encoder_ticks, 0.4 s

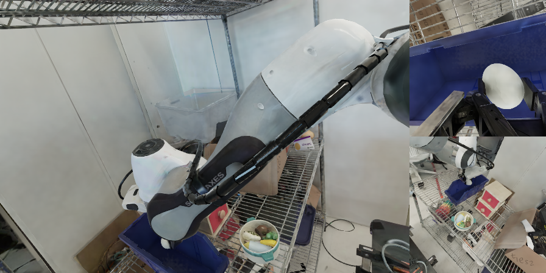R joints 2 56 13 -71 -21 141 -56, 811 150 143, 28 0 -96, -94 19 -28, 48. Camera 349 346 615, 66 -66 -36, -75 -61 -25
2069,2682,2197,1237,1805,3651,1411,48

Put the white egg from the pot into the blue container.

2083,2843,2197,1420,1804,3646,1366,8
